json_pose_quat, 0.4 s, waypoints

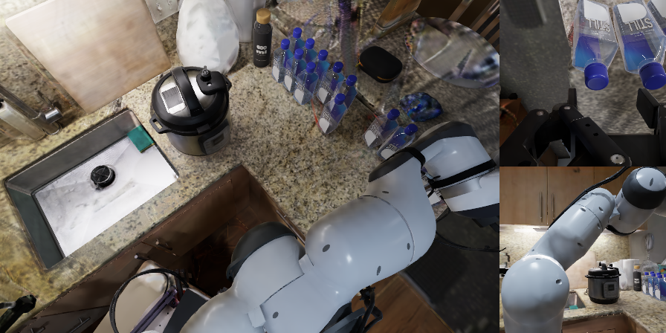R 730 -447 387, 40 -25 -88, 52 85 0, 61. Camera 235 -37 1068, 35 18 -92, 45 -89 0
{"arm": {"position": [0.730, -0.447, 0.387], "rotation": [0.235, 0.262, 0.933, -0.068], "gripper": 0.061}}

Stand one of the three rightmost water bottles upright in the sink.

{"arm": {"position": [0.756, -0.467, 0.325], "rotation": [0.232, 0.261, 0.935, -0.065], "gripper": 0.060}}
